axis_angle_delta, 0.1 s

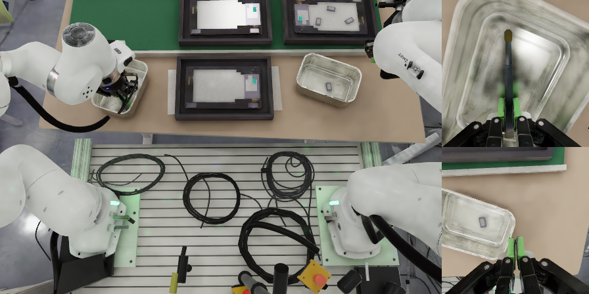R 381 -425 160, 17 0 -99, 0 -100 0, 1. L 331 317 18, 5 0 -100, 4 -100 0, 8. Camera -144 10 973, 31 0 -95, 0 -100 0

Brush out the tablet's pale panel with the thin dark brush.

right position: 0.0 0.0 0.0; rotation: 0.17 -0.93 -0.33 0.1; gripper: 0.0
left gripper: 0.0
